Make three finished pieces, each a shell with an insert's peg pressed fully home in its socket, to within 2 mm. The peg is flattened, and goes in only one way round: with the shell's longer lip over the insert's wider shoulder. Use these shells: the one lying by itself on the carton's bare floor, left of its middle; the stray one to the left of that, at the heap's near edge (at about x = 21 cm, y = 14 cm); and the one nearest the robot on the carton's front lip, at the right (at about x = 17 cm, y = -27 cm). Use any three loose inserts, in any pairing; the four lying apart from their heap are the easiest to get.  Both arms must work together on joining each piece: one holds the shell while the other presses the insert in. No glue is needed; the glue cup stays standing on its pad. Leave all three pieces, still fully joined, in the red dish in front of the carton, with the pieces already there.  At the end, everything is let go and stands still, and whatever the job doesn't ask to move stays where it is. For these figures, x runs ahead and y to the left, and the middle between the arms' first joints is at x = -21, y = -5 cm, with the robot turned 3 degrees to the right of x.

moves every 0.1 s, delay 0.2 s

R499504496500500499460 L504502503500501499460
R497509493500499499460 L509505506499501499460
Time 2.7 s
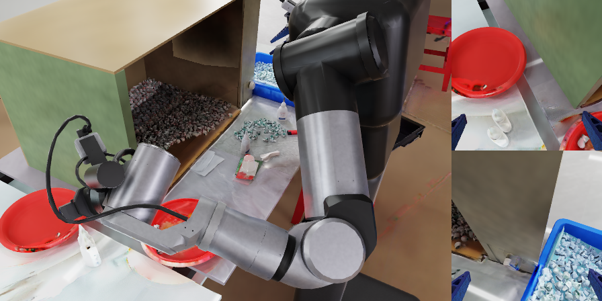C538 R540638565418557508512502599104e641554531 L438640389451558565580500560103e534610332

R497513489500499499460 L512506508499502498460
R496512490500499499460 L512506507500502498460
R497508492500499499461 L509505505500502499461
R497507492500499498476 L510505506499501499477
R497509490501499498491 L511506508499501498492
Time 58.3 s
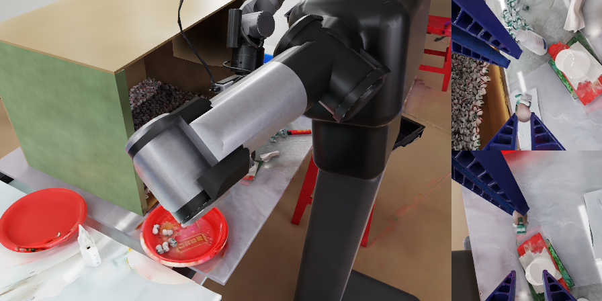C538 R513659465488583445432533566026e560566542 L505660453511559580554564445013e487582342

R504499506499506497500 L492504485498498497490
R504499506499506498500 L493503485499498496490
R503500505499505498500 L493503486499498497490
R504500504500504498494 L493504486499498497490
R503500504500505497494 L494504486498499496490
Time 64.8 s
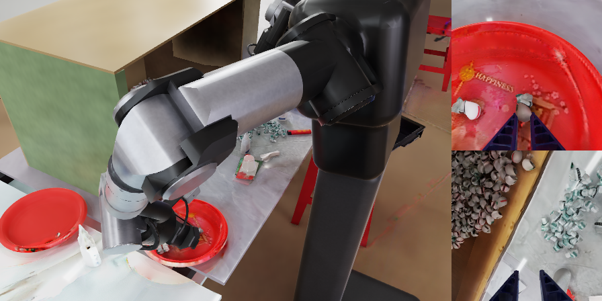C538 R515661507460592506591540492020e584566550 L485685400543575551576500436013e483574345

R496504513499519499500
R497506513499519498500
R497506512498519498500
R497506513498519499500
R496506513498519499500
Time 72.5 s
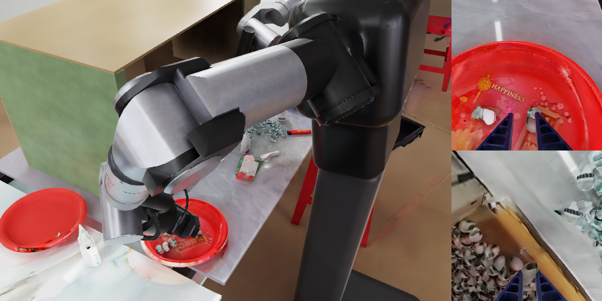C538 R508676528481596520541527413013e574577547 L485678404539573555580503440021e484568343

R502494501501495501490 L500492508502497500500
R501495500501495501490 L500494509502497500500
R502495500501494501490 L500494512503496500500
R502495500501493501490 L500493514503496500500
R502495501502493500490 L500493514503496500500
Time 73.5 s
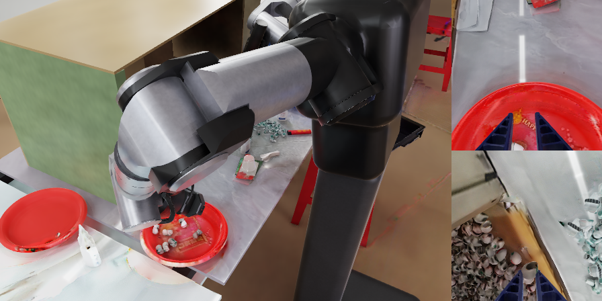C538 R512672529476595520557531424013e580572549 L484670415531568566587508451021e486565340

R503495500501494501490 L501494515503496500500
R503496501501494500490 L501494514503496500500
R503496501502494500490 L502495514502496500500
R503496500502494501490 L501495514502495500500
R502497500501495500490 L501496510502497500500
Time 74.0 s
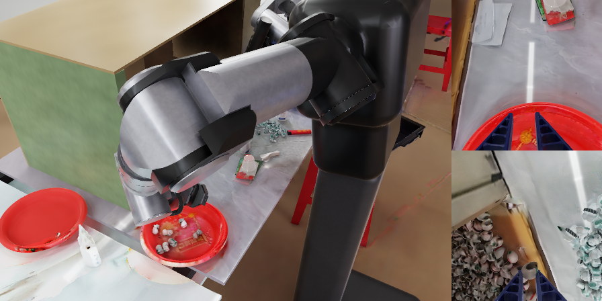C538 R514670529474595520565532431013e582570550 L484668422525566571590511458021e487565340

R502497500501495500490 L501496510502497500500
R502496501501494500490 L501496513502496500500
R503496501501494500490 L503496515502496499500
R503496501501494500490 L503496515502496499500
R503496500502494500490 L503495516503496500500
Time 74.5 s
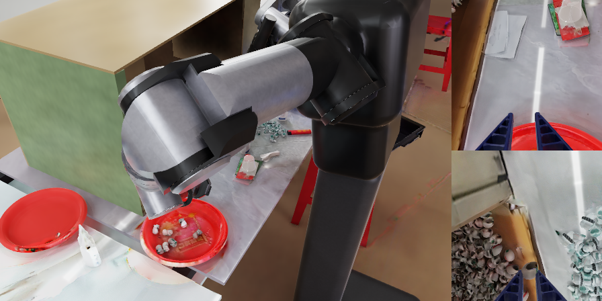C538 R516669529473594519572533439013e585568550 L484666428520564574593512465021e487566340

R503496501502494500490 L503495516503496500500
R502497501501495500490 L504497511502498499500
R502497501501496500490 L503498511501498499500
R503497500501495500490 L503498513501497499500
R503496500502494500490 L504496517502496499500
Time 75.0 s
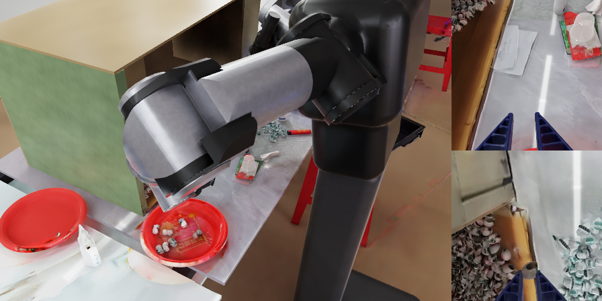C538 R518668530472594519577534446013e587566551 L485664434515562577595513471021e487568340

R503496501502493500490 L504496516502496500500
R503496501502493500490 L504496515502497500500
R503496501501494500490 L504496515502497499500
R501497499501496500490 L503498511
R502497500501496499490 L504498511501498499500
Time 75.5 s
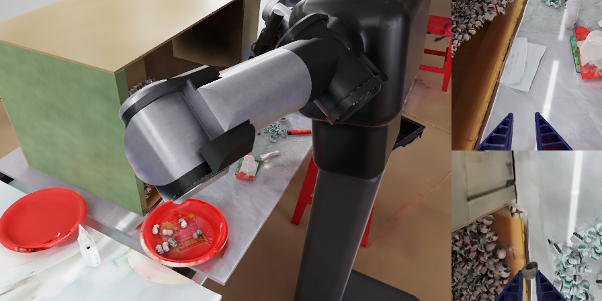C538 R520667530470594518583535456013e590564551 L486663441510559580597513477021e486571340

R503497500501494499490 L504498514500497499500
R503496501501494500490 L505497516501497499500
R503497501502494500490 L505497516501497499500
R503497501502494499490 L505497515501496499500
R503496500502494499490 L505496516501497499500
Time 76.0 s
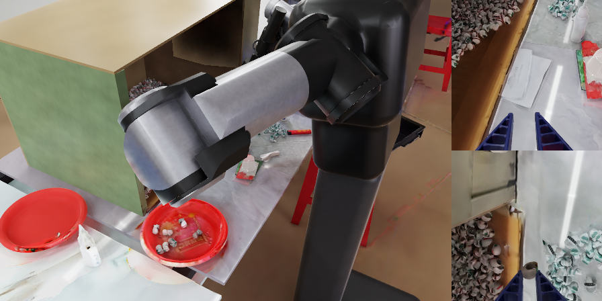C538 R522666530470594517587534465013e592562551 L487662447507559580598513482021e485574342

R502497500501496500490 L504498511
R502497500501496500490 L504498511500499499500
R503497501501494499490 L505499513499498499500
R504496500501494499490 L507498516500498499500
R503496501501494499490 L506498515500498499500
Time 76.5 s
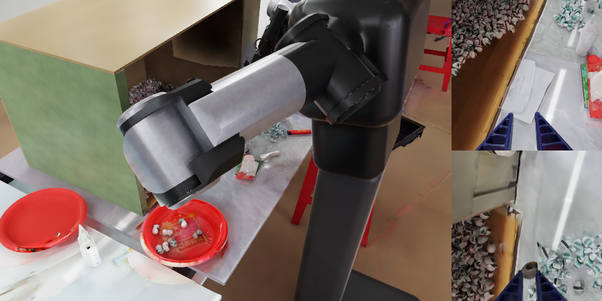C538 R524665530471594516591533474013e593560551 L489661453504559581598512487021e484577345

R503497500501494499490 L506498515500497499500
R503496501502494499490 L506498516
R502497500501496500490 L505498511500499499500
R502497501501496500490 L504499510499499499500
R503497501501494499490 L506500513498498499500
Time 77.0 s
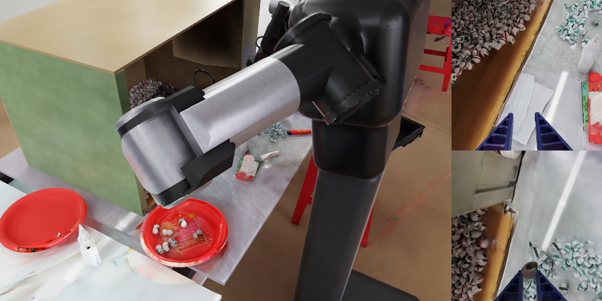C538 R527663531471594516593531483013e595558550 L491660460501559580599511490021e481581349

R504497500501494498490 L508499516
R503496500502494499490 L508499515499499498500
R504496501502494499490 L507500514
R504497501502494498490 L507499515499499499500
R502498501501496499490 L505500510
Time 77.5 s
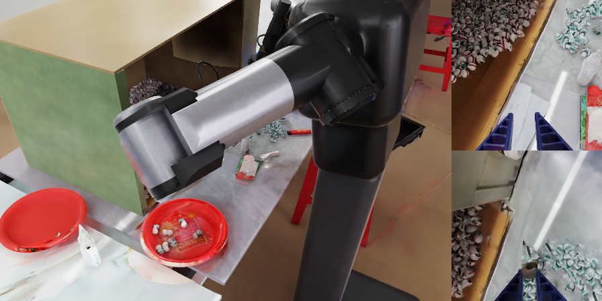C538 R529662531472595515596529495013e597557550 L494660467500562579599509493021e479584355

R502497500501496499490 L506500510498499499500
R504497500501495499490 L507501511497499499500
R504496501501494498490 L509499515498500499500e497511516
R504496501501494498490 L508501514498500499500e498511516
R503496502502495499490 L507501514498499499500
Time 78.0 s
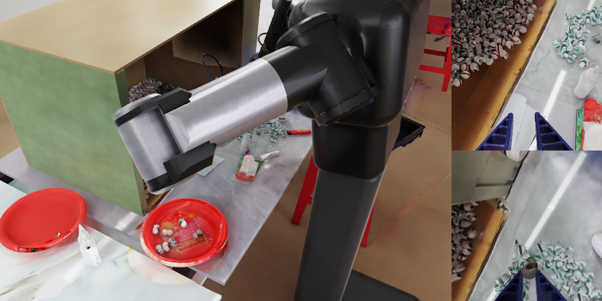C538 R532661531474596514597526504013e598555550 L497660472499565576599508494021e476587362

R505497501501495498490 L506501514497499499500
R503497500501496499490 L505500510
R502497502501496499490 L505501510498500500500
R504497501501495498490 L506503511497499499500
R504496502501495498490 L509502513497500499500
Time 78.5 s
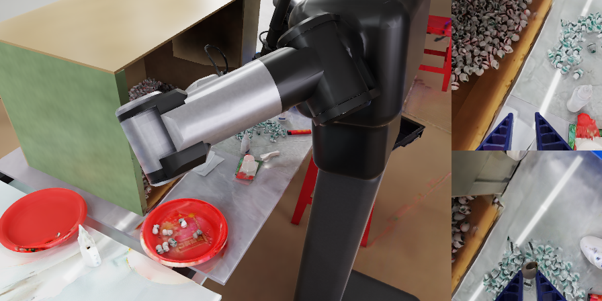C538 R534660531476596513597523513013e599554550 L499661478499568573600507495021e475590371

R504496501501494498490 L507503513496500500500
R505496501501494498490 L508503513496500499500
R505496501501494498490 L508502513497500499500e501508520
R503497501501496498490 L505502509e502507512
R503497500501497498490 L506502509497500499500
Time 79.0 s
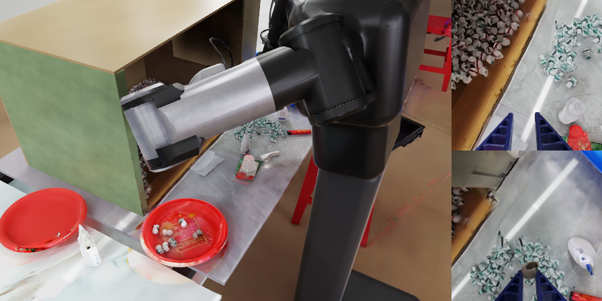C538 R537659531478597512596518523013e601553549 L504662484500573569600506495021e474592381

R503497500501495498490 L507504510495500499500
R504496500501494498490 L509502513496501500500
R505496501501495498490 L509504512496501500500
R505496500501495497490 L509504512496501500500
R505496500501494497490 L509504512496501500500e505506520
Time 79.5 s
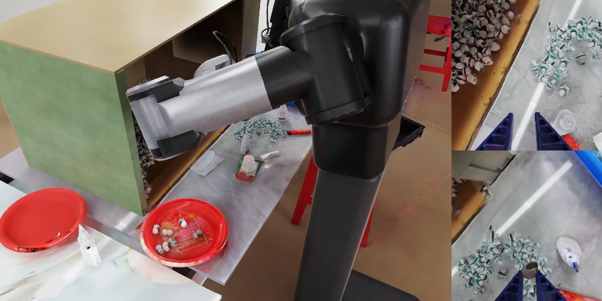C538 R539658531482598511594514531013e601552549 L508663489501577564600504494021e474594390

R501496500500496499490 L506502508e504506513
R502496501500496499490 L507503508497500499500
R503495501500495498490 L508505508495500499500
R504495501501495497490 L510504511496501500500
R503495501501495497490 L509505511496501500500
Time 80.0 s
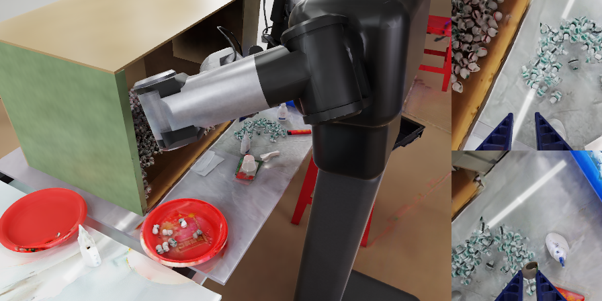C538 R543656531486599510592509539013e602551549 L512665493502581559600503493021e476595399

R503495500500494498490 L511506510495501499500
R503495501500494498490 L510505510495501500500
R502496502500497498490 L506503507497501500500
R502495501500497498490 L507505507497501500500
R503495500500495498490 L509507507496501500500
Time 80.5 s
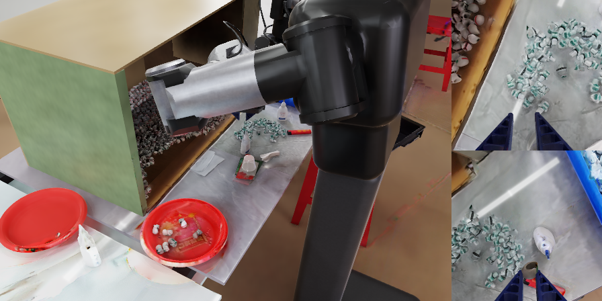C538 R546655531491599508588504547013e602550548 L516667498503585553600503490021e479595409

R504494500500495498490 L512507508495502499500
R505494500500495497490 L510507508495501500500
R505494500500495497490 L510507509496501500500e512506517
R504495500500495497490 L512507508495501500500e512506516
R502496500500496498490 L507505505497500499500
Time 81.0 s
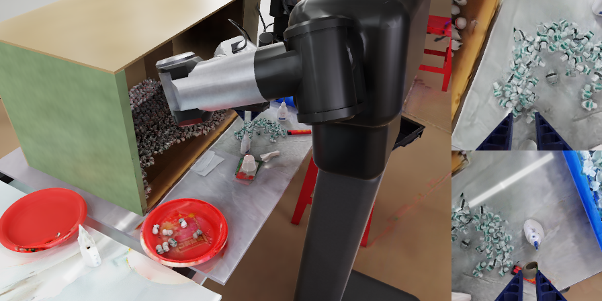C538 R549653530496600507584500554013e602549548 L521670501504589546599502487021e483595417

R502495499499496498490 L507505506498501499500
R504494499499496497490 L507507505497501500500
R504493500499496497490 L510507505496501500500
R504494499499496498490 L508507504496501500500
R503494500499496498490 L507507504497501500500
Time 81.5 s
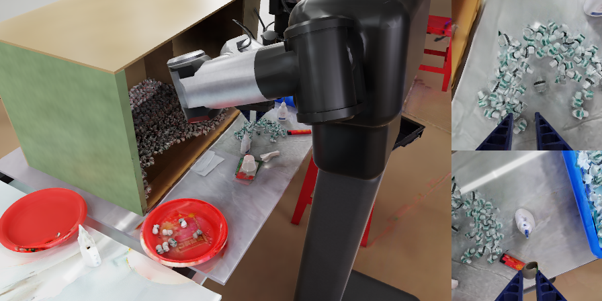C538 R552651529502600504579496561013e602549548 L525674504505591540599501486021e487597423

R503495499500496498490 L506506503
R502495500500497498490 L506505503498501500500
R502496499499497499490 L506505503497501499500e505496509
R501496499499497499490 L504504502
R501495499 L501504502
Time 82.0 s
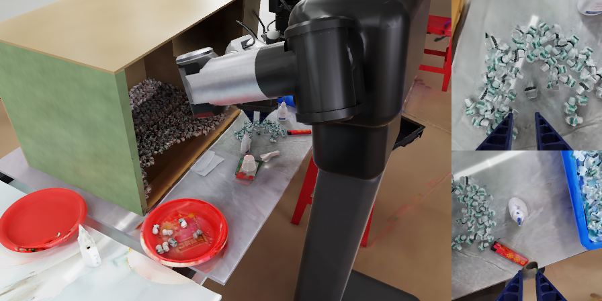C538 R555649528506600503575494565013e602548548 L528676505506593536599500485021e491597427

R500495499500498499490 L503504501
R501496498500498499490 L504504501
R500496498499498499490 L503504501
R500496498 L503504501499501500500e502496505
R499497500500498500490 L502503501e502495505
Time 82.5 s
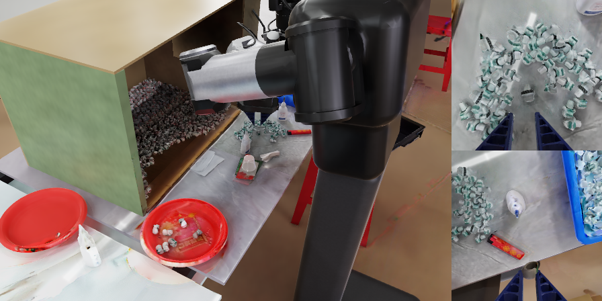C538 R557647527508600501573493568013e602548548 L528678506505593536599500485021e492596429

R500497500 L501502502
R500496499500498499490 L502503501
R501496499 L504503501
R500497499499498499490 L503503500
R500497499 L503503501499500500500
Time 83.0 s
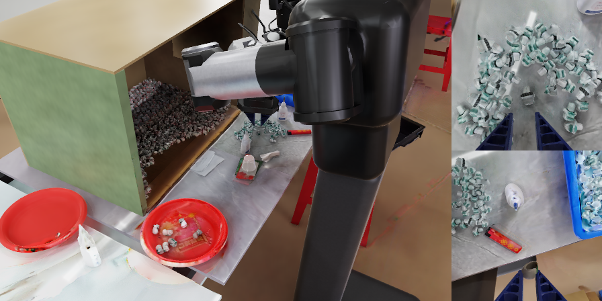C538 R558646527510599501572492569013e602548548 L528679506505594535599500484021e493596430

R499497499 L502504501
R500496499500498499490 L503503501
R501496499 L502503500
R498498500 L503502500
R498499500 L502502500e501495504
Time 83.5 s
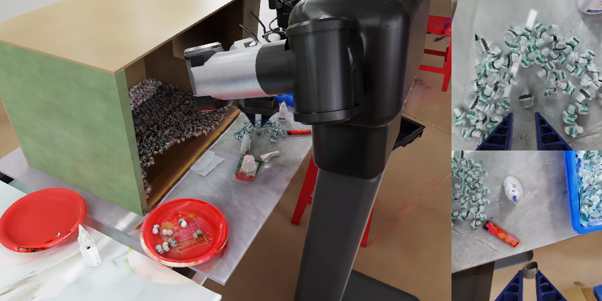C538 R559645526513599500570491571013e602548548 L529680507505594534599501484021e493596431

R498499500 L502501501e500495504
R498499500
R498499500
hold
hold
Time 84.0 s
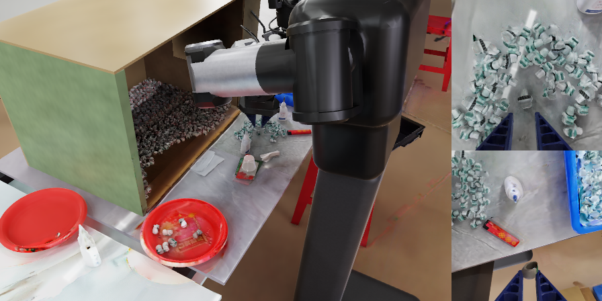C538 R558645526512599500569492571013e602548548 L529681507505594534599500484021e493595431

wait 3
L501505500503499499500
L502510500506497498500
L501510496505498499500
L501508498
L500506501
L499506501
L499506501
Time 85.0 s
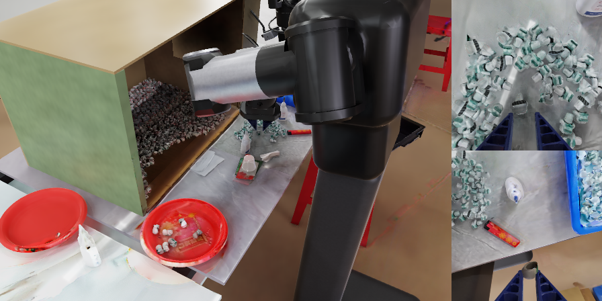C538 R558645526512599500569492571013e602548548 L530684507506591540599499486021e493598428

L499504500
L499504501
L500505501
L500504501
L499503500
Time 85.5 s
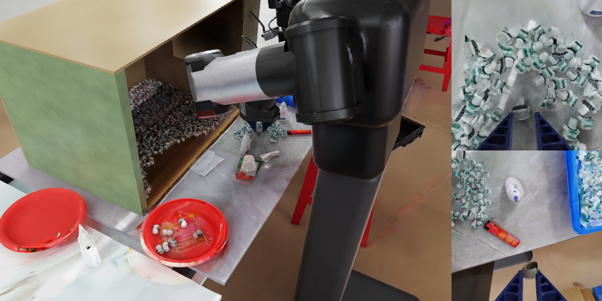C538 R558645526512599500569492571013e602548548 L530687508506591540599499486021e494599429

L499502500
L499502500500500500479
L500501500500500500479
L500501499500500500489
L500501499500500500489
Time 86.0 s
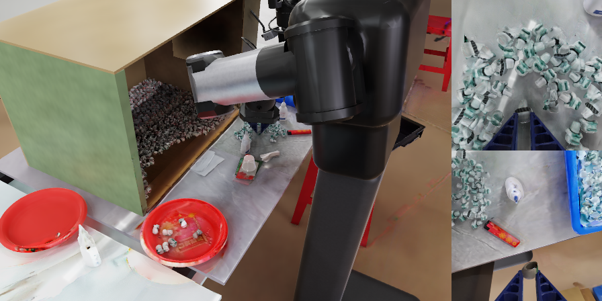C538 R558645526512599500569492571013e602548548 L530687508506591540599500486012e494600429

L501501499499500500489
L501501499
L500501500
L500501499
L500500499
L501500499
R500502497498499501490 L500495498501501500490
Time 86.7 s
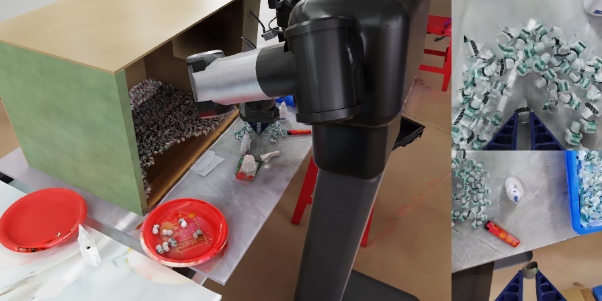C538 R558645526512599500569492571013e602548548 L530687508506592540599499487012e494599429

R500505493497498502490 L500489496502503500490
R502507491497498502490 L497485496503503500490
R503507491497498501490 L497484497503503500490
R503506494 L498488498502502500490
R501506493497498501490 L497488499504504500490
R500508490495497503490 L496486498505506500490
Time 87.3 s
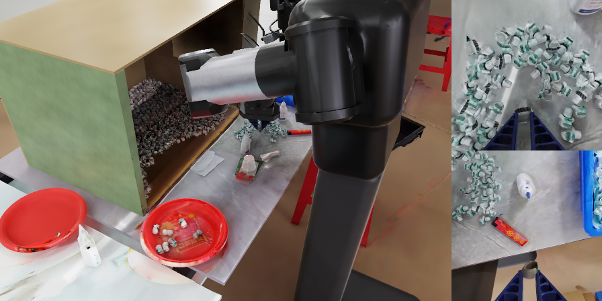C538 R558647522509600496567497574013e603548548 L530682506509590543598499482012e489597425

R501509488495497503490 L495485498506507500490
R502508489495497502490 L498484498507507500490
R501506491497498501490 L497488499505505500490
R500506491497498502490 L498489498505505501490
R499507489495496503490 L496487497506507501490
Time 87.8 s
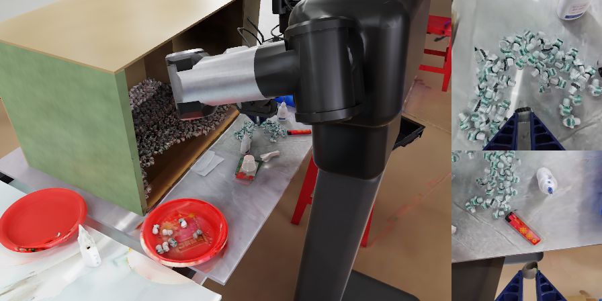C538 R557650518504599490563505578013e604549548 L529675505514586550596501471012e484595419

R500508488494496503490 L496485496507508501490
R500507489495497503490 L495487496506506501490
R499507489495497503490 L496487496506507501490
R498507489495496503490 L495487495507508502490
R498507488495496504490 L494487494508508503490e491499479
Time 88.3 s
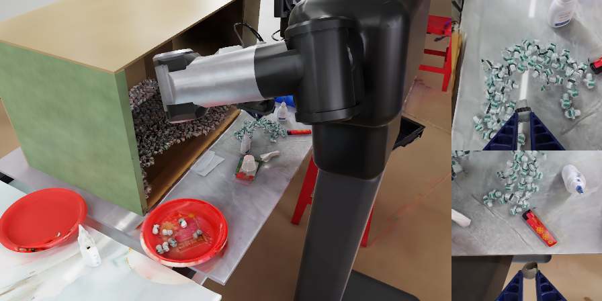C538 R555653512498598482555516582013e604550548 L527669503520580557591506460012e479592413

R499505491496498503490 L496490495506506502490e494501483
R499505491496497503490 L496490495506505502490
R497506489495496504490 L495487496508507503490
R497507487494496504490 L494488494508508503490
R499505491496498502490 L495492495505505503490
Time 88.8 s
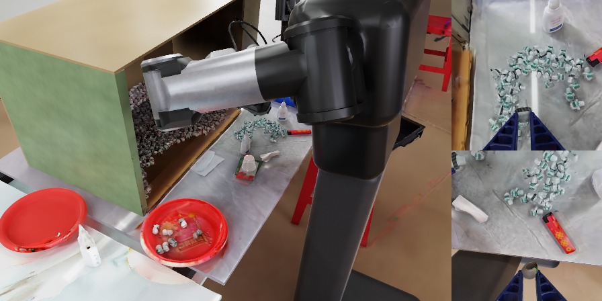C538 R553655507492596474547526584013e604551548 L525663501524573564585516450012e476591404

R498505492496497502490 L495493494506505504490
R496505490495495504490 L495490493508507504490
R496506488495496504490 L492490490508507505490
R499504492497498502490 L495493494505504503490
R498504492496497503490 L496494494505505504490
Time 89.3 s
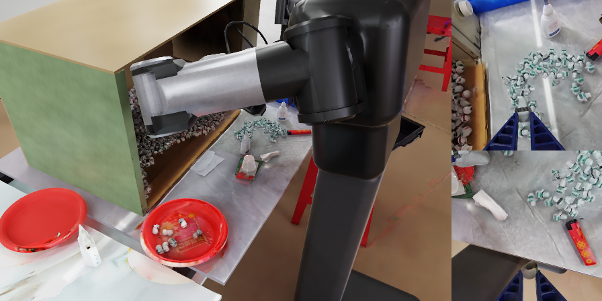C538 R550657501488593466538536585013e603553549 L522658498527566570577529443012e473588396

R495505490495496504490 L495491492507507506490
R495506489495496504490 L493491490507507506490
R495506488495495505490 L494492490507507507490
R495506488495495505490 L492492490508507508490
R495505489495495505490 L493493490507507507490
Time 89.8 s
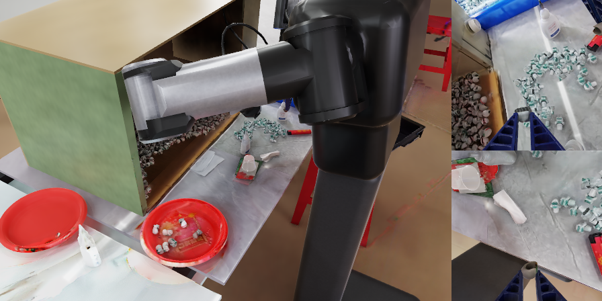C538 R547659496484589458527545585013e602556550 L519654495529560575567543439012e472586388

R494504489495495505490 L493494489507507508490
R493504489495495505490 L493493489507507509490
R492504490495495505490 L493494489506507508490
R492504490496495505490 L493494490506507508490
R491504490496495505490 L493495489506507509490e502498483
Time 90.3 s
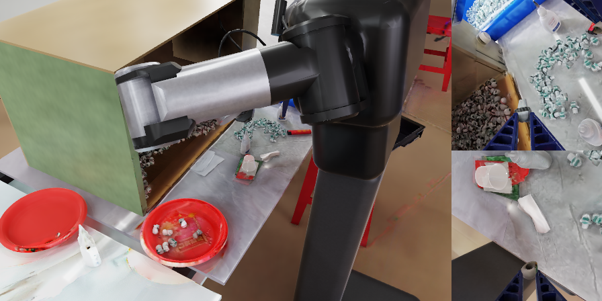C538 R544661490480583448513555583013e599559550 L516650490531554578551560438012e471583379

R492504489496495505490 L494495489506506509490e503498482
R491504490496495506490 L493495489506505508490
R491503489496494506490 L493496489505506509490
R491503490496495505490 L493498488505507510490
R495502494498497503490 L496497493503504506490
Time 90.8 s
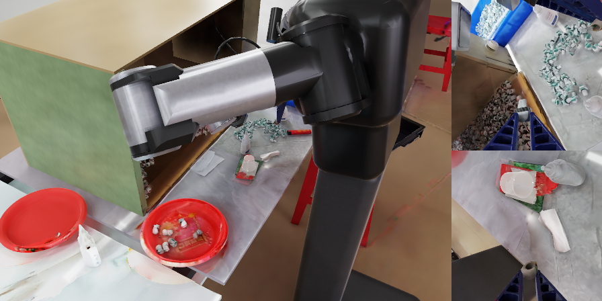C538 R539662484478577440497561579013e596564551 L512648485531551580533573441012e472581372

R495502495498497503490 L496499493502503505490
R492502491497495504490 L496498491504506508490
R491503490497495505490e489508500 L493498489504506510490
R494503494498497503490 L494500492502503506490
R494503495498497502490 L496499492502504506490
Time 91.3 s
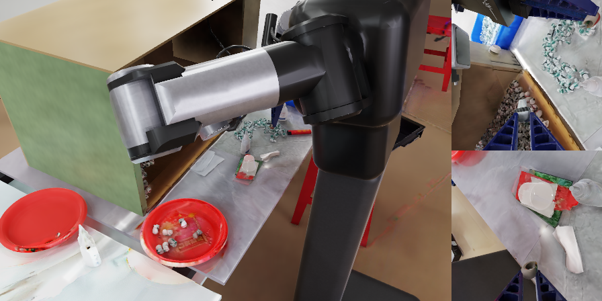C538 R535663479478572434485564575013e593569551 L510647481532550581516581444012e472578368

R492502492498495504490 L496499490503506509490
R490502490498494505490 L494499489503506510490
R494502493498496503490 L496499493502504506490
R493501494498497503490 L495499493502504506490
R492502492498495504490 L494499491503505509490
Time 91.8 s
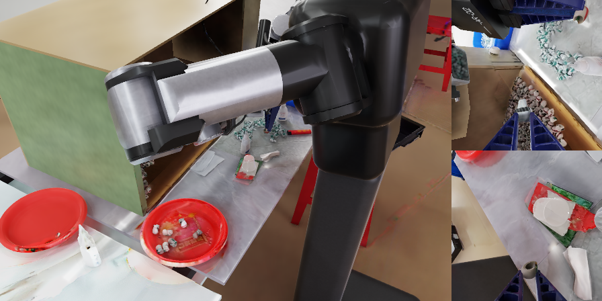C538 R531663475479569430475565572013e588573550 L508647476533550580502584446012e473576364

R490501490497494504490 L492501489503505510490
R492502493498496503490 L496500492502505507490
R492502494499497503490e489504498 L496500492501505507490
R491501492498495503490e487504497 L494501491501505509490
R489501491498494504490 L494501490502505509490
